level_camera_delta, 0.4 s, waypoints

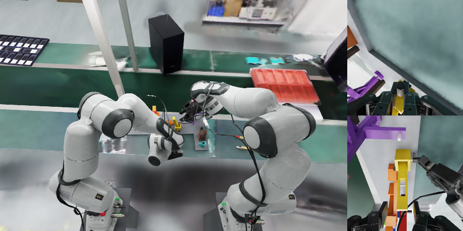R 73 1004 620, -61 79 -1, 3 1 -100, 45. L 55 1145 566, 37 58 72, -82 57 -4, 15. Camera 1185, 2 85 53, 100 -2 0

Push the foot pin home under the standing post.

R500500500500500500499 L499500509500500499485
